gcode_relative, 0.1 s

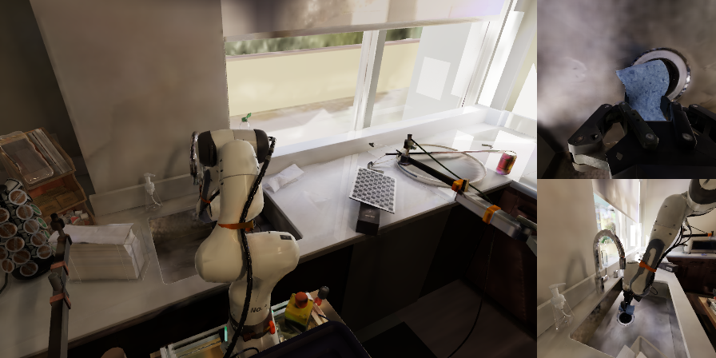R 582 -88 -125, 11 1 -99, 19 98 3, 50. Camera -554 176 904, 78 -33 -53, -38 -92 0

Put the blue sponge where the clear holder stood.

G91 G1 X-4.7 Y-12.8 Z12.2 A0.0 B0.0 C0.0 S10.3
